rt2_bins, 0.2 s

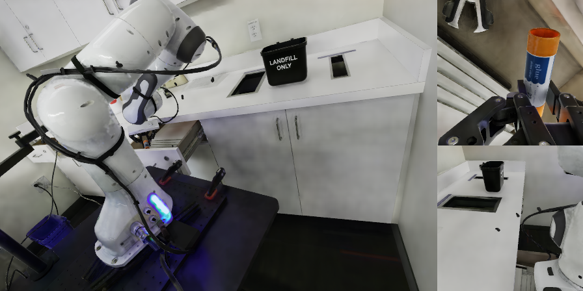R 334 464 -78, -4 33 -94, -82 53 23, 26. Camera -161 -500 374, 62 59 -51, 52 -80 -30

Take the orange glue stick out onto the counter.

0 128 128 128 128 128 128 254
